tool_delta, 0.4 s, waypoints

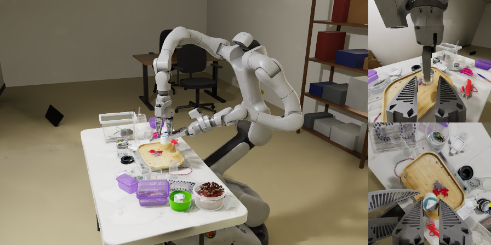R -109 724 1764, 0 100 0, -96 0 27, 50. L -66 716 1755, -88 41 23, 26 0 97, 70. Camera 856, 0 34 94, 100 0 0

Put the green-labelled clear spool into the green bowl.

R500500500500500500494 L500499543500500500501
